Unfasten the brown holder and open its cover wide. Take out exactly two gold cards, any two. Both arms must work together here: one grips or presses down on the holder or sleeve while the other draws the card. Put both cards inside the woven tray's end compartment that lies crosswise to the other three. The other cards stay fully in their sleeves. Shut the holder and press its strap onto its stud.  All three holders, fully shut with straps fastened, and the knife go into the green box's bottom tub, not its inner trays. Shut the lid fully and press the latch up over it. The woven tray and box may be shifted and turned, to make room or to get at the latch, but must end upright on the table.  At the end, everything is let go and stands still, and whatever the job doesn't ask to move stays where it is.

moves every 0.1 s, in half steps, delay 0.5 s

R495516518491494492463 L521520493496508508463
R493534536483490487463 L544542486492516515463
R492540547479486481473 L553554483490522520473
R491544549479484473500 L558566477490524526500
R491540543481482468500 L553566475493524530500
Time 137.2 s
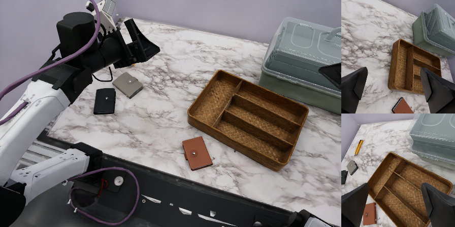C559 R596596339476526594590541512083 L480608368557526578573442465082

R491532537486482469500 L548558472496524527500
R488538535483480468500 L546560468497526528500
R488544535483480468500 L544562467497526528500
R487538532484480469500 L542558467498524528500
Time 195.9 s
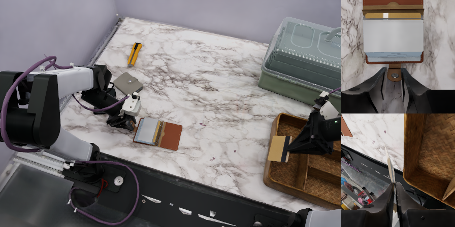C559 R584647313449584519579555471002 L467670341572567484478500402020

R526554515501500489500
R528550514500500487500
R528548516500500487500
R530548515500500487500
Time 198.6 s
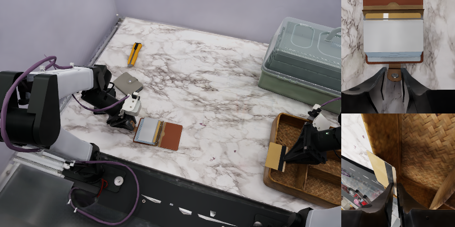C559 R586659311450585517579553470005 L467670341572567484478500402020

R528508514500498487500
R528508514500498487500
R525508513499500490500
R520508510499500492500
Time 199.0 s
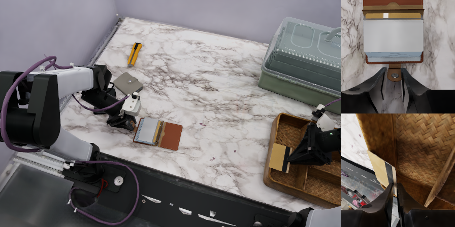C559 R588658310451586517580552470005 L467670341572567484478500402020

R515508508500500494500
R506504506
R496498506
R490494503
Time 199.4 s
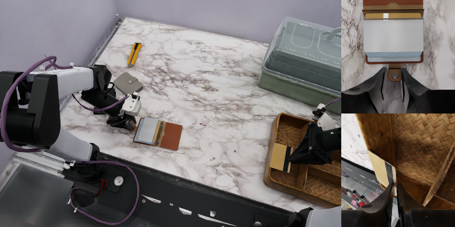C559 R589658311453587516581550470005 L467670341572567484478500402020

R490494503
R490494501
R492508502495502491500
R493520504491502478500
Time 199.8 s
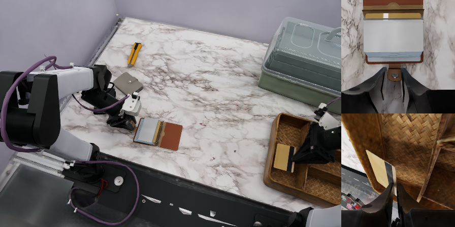C559 R592660311458589515584545470005 L467670341572567484478500402020

R497522503490502476500
R499528498489502474500
R506528492490506476500
R505530488488506476500
R503526489489504480500
R503524489492504482500
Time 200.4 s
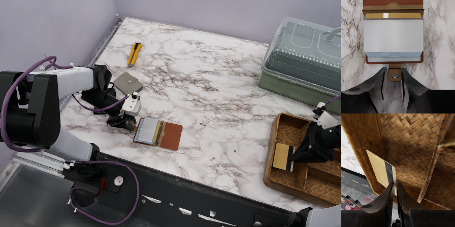C559 R591661313462592513587540471004 L467670341572567484478500402020

R503526489492504482500
R502530487490504482500
R500524487491504486500
R503520489494504489500
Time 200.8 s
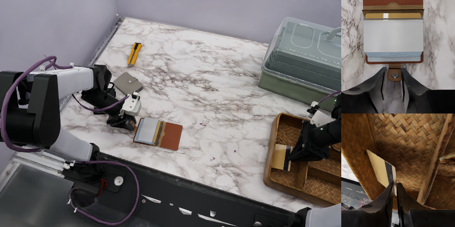C559 R591664314471595510590531469004 L467670341572567484478500402020

R502516487493504492500
R499514485494504494500
R499514484494502496500
R497512484494502496500
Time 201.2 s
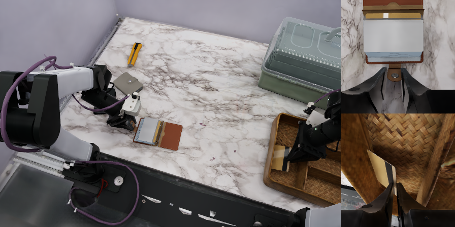C559 R591667314477597508592525469004 L467670341572567484478500402020

R498510486495502497500
R499504492
hold
hold
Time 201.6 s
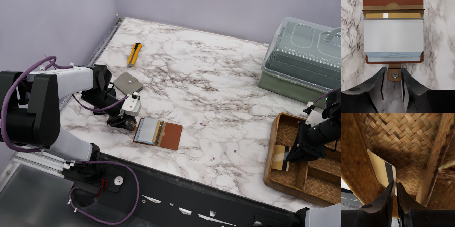C559 R592667314479597508592523468004 L467670341572567484478500402020

hold
hold
hold
R500496500502500499514
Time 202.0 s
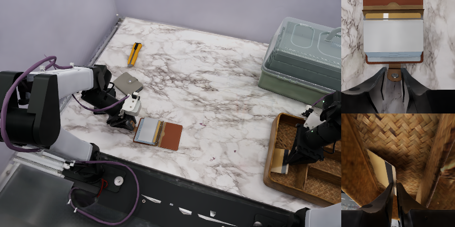C559 R591669313480598506592521467004 L467670341572567484478500402020

R500498500502500499508
R500498500500500500506
hold
hold
hold
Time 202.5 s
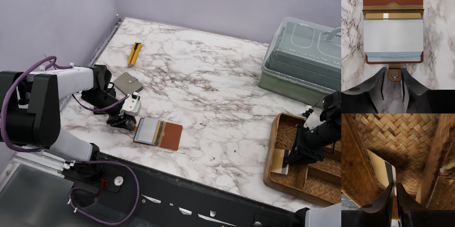C559 R591669312480598506592521467006 L467670341572567484478500402020

hold
hold
hold
hold
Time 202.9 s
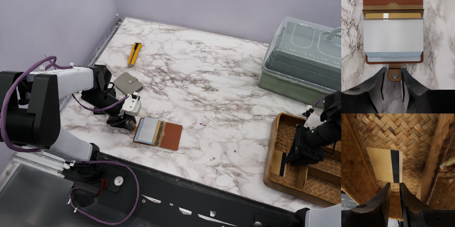C559 R591669312481598507592521467013 L467670341572567484478500402020

hold
R506470498
R511438496
R516406499
R518388498
R492392528512500505500
R463404554518502509500
R425440585525502519500
R395466610529504526500
R373492615530506534500
R365502623534508540500
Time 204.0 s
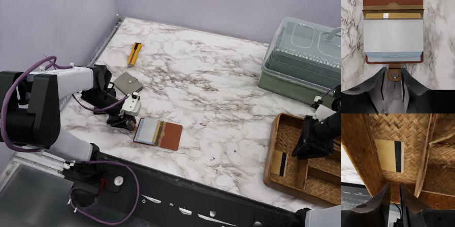C559 R594655315482598509592520466013 L467670341572567484478500402020

R360504625535508543500
R353504619536508545500
R344508601531504551500
R337508586527500552500
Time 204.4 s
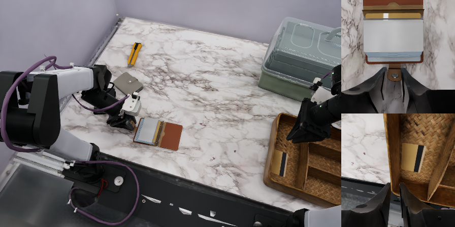C559 R585648325477596517591528469013 L467670341572567484478500402020

R330502566523494558500
R325496550521490558500
R321494531518486562500
R319490519516484562500
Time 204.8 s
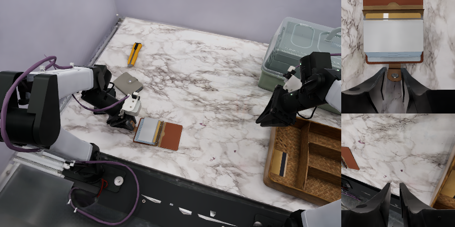C559 R565650339462588530585546473013 L467670341572567484478500402020

R323492498512480563500
R328492482510478564500
R343510464507476561500
R356524456506474559500
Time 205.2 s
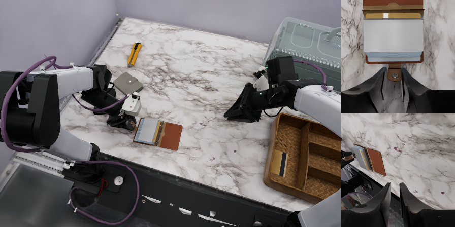C559 R538653345441574534572567480013 L467670341572567484478500402020

R384534472508480546500
R406536490510486537500
R426524511515492527500
R435518521518494522500
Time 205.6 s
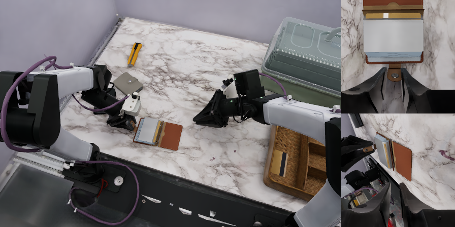C559 R514658341422557527555582485013 L467670341572567484478500402020

R446502522516496518500
R453488524517496513500
R463492516513498508500
R469496514510498505500
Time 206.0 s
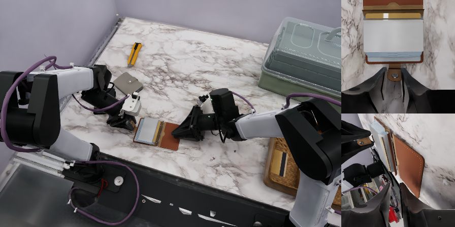C559 R501669336414548519545588484013 L467670341572567484478500402020

R477496514510500505500
R483496512510500505500
R489496510508500504500
R488496508508500504500
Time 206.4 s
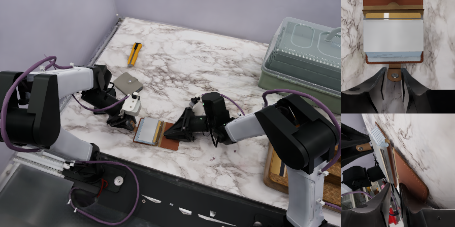C559 R494672337411542519540591488012 L467670341572567484478500402020

R488496508508500504500
R488496508508500504500
R490496507508500504500
R494494506507500502500
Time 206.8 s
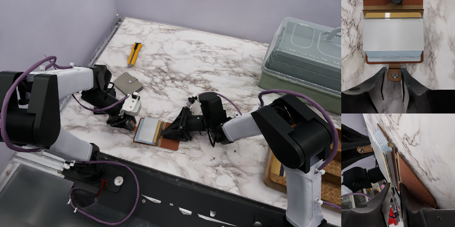C559 R493672338411541519540591488012 L467670341572567484478500402020

R497494505
R499494504
R499494504
R499494503
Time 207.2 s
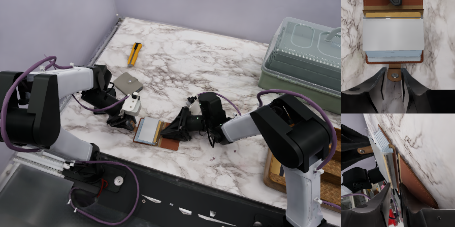C559 R492672338411540520539592490012 L467670341572567484478500402020

R499494503
R500496500
hold
R498498501
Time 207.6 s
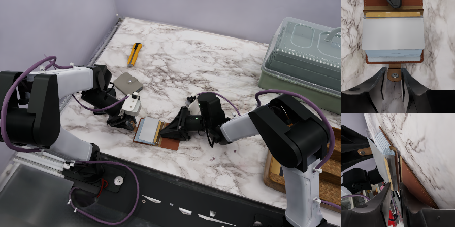C559 R491672339411540520539592490012 L467670341572567484478500402020

R494498500
R492498501
R490500501
R490502501
R490506503
R490508503
R490510501
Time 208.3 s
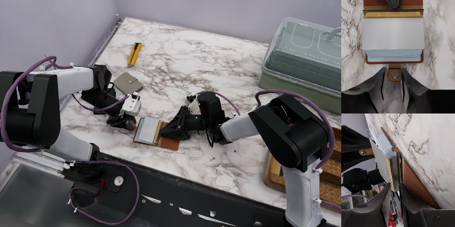C559 R491672339410539521538592492012 L467670341572567484478500402020

R494510500
R496508499
R500508500
R500508500
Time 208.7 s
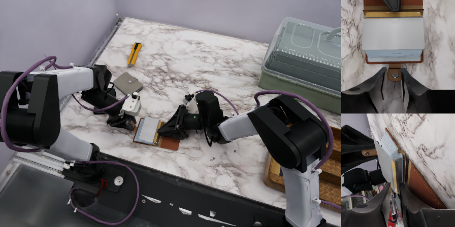C559 R489671340410539521538592493012 L467670341572567484478500402020

R500508500
R500508500
R499506498
R501504497
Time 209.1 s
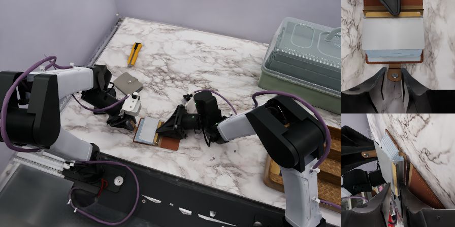C559 R488671340410539521538592494012 L467670341572567484478500402020

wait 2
R502502499
R502504499
R501504497
R502504499
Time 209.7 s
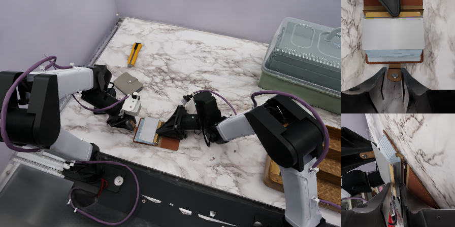C559 R488672340410539521539592493012 L467670341572567484478500402020

R502504499
R502504499
R502504499
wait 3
R502500499500498500495
R502500499500498500495
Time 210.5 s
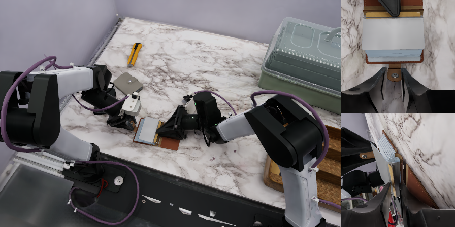C559 R488672340410539521539592492012 L467670341572567484478500402020

R501502497500500500495
R503506497497500499495
R503506497497500499495
R504506499
R503506497
R503508497
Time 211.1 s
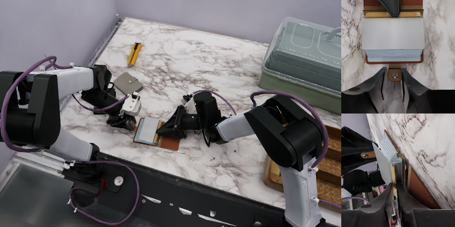C559 R488672340410538521538592493006 L467670341572567484478500402020

R501508496497500497508
R503508497
R503508497
R503506497
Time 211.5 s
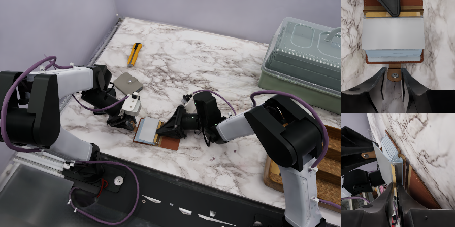C559 R488671340410538521537593493004 L467670341572567484478500402020

R503506497
R501506497
R503506497
R501506497
R503506497
R507506496
R511506494
R513506494
R516506491
R520504489
R522504489
R522504489
R522506489
R520504489
R520504489
R520504489
R520504489
R520504489
R520504489
